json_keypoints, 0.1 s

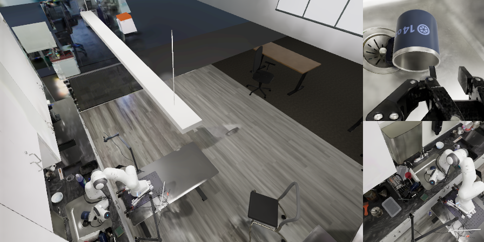R 506 -84 106, 43 -63 -64, -59 -74 33, 36. Camera 81 1093 2381, -38 -58 -72, -84 54 0
{"arm": {"points": [454.5, -7.6, 183.1, 522.6, -62.9, 96.6, 489.6, -104.3, 115.3]}}

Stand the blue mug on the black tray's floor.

{"arm": {"points": [458.0, -6.4, 180.6, 525.5, -62.6, 94.1, 492.7, -104.0, 113.8]}}
